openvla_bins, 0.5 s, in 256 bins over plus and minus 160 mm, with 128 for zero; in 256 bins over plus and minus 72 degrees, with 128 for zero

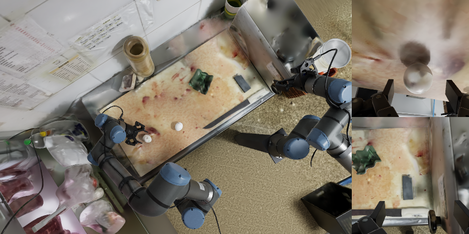R 483 -185 1036, -25 -34 91, 84 -54 3, 88. L -194 122 1379, 60 34 72, 45 -89 4, 69. Camera 1447, 0 -4 -100

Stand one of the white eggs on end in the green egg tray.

128 128 128 128 128 128 255 136 133 140 127 131 128 199
